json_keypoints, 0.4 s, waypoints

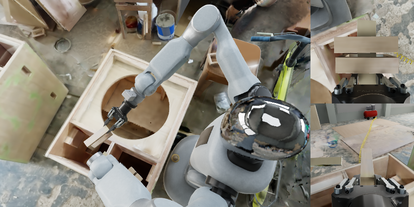R 512 114 915, 34 80 -49, 92 -40 -1, 31. L 360 261 884, 0 0 -100, 34 94 0, 39. Camera 198 223 1875, 16 -32 -93, -90 -44 0
{"right": {"points": [471.1, 17.2, 972.8, 488.7, 123.9, 914.7, 535.9, 103.5, 914.3]}, "left": {"points": [359.9, 261.1, 1003.8, 369.5, 289.0, 883.8, 349.8, 233.8, 883.8]}}

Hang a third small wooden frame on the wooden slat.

{"right": {"points": [463.3, 43.2, 977.4, 491.3, 144.8, 919.1, 510.0, 137.6, 919.0]}, "left": {"points": [360.1, 260.2, 1003.8, 363.2, 270.2, 883.8, 356.4, 251.4, 883.8]}}
